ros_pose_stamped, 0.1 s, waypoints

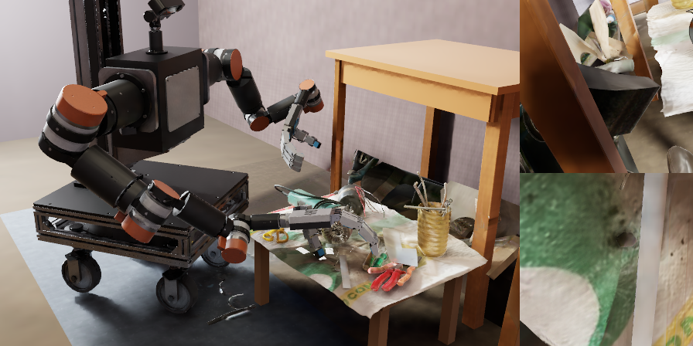R 649 -189 35, 26 -11 -96, -89 36 -28, 135, tips -102 -37 149, -160 -196 130, -129 -212 129, -102 -232 126. L 399 485 125, 94 3 -33, 2 -100 -2, 145, tips -104 35 147, -157 205 127, -127 222 126, -95 235 127. Camera 991 -1738 854, -32 88 -34, 94 34 0
right_pose: {position: {x: 0.6492, y: -0.1891, z: 0.0348}, orientation: {x: -0.555, y: 0.820, z: -0.117, w: 0.079}}
right_gripper: {position: 0.1346}
right_thumb: {thumb_x: -0.1023, thumb_y: -0.0375, thumb_z: 0.1487}
right_index: {index_x: -0.1604, index_y: -0.1960, index_z: 0.1301}
right_middle: {middle_x: -0.1294, middle_y: -0.2115, middle_z: 0.1292}
right_ring: {ring_x: -0.1022, ring_y: -0.2322, ring_z: 0.1259}
left_pose: {position: {x: 0.3990, y: 0.4845, z: 0.1250}, orientation: {x: -0.815, y: -0.002, z: -0.579, w: 0.014}}
left_gripper: {position: 0.1446}
left_thumb: {thumb_x: -0.1044, thumb_y: 0.0355, thumb_z: 0.1472}
left_index: {index_x: -0.1570, index_y: 0.2047, index_z: 0.1269}
left_middle: {middle_x: -0.1270, middle_y: 0.2218, middle_z: 0.1261}
left_ring: {ring_x: -0.0947, ring_y: 0.2346, ring_z: 0.1266}

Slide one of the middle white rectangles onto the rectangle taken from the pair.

right_pose: {position: {x: 0.6488, y: -0.2086, z: 0.0335}, orientation: {x: -0.522, y: 0.841, z: -0.120, w: 0.074}}
right_thumb: {thumb_x: -0.1015, thumb_y: -0.0389, thumb_z: 0.1483}
right_middle: {middle_x: -0.1291, middle_y: -0.2111, middle_z: 0.1295}
right_ring: {ring_x: -0.1013, ring_y: -0.2309, ring_z: 0.1267}
left_gripper: {position: 0.1445}
left_thumb: {thumb_x: -0.1045, thumb_y: 0.0355, thumb_z: 0.1472}
left_middle: {middle_x: -0.1269, middle_y: 0.2216, middle_z: 0.1262}
left_ring: {ring_x: -0.0946, ring_y: 0.2345, ring_z: 0.1267}
